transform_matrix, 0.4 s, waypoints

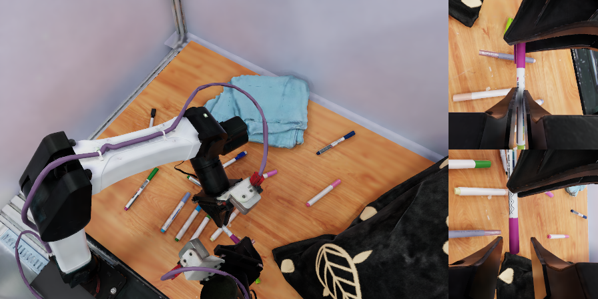R 230 20 122, 64 55 -54, 72 -18 67, 32. L 252 79 125, -40 -70 -59, -91 23 35, 9. Camera 148 2 772, 36 24 -90, 54 -84 -1
right matrix: -0.269 0.723 0.636 0.230 0.819 -0.177 0.547 0.020 0.508 0.668 -0.545 0.122; gripper: 0.032
left matrix: 0.106 -0.908 -0.405 0.252 -0.679 0.231 -0.697 0.079 0.726 0.349 -0.592 0.125; gripper: 0.009

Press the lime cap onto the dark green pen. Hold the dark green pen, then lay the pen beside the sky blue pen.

right matrix: -0.075 0.840 0.537 0.205 0.768 -0.295 0.568 -0.014 0.636 0.455 -0.623 0.111
left matrix: 0.378 -0.923 0.076 0.242 -0.570 -0.297 -0.766 0.146 0.729 0.246 -0.638 0.109; gripper: 0.000
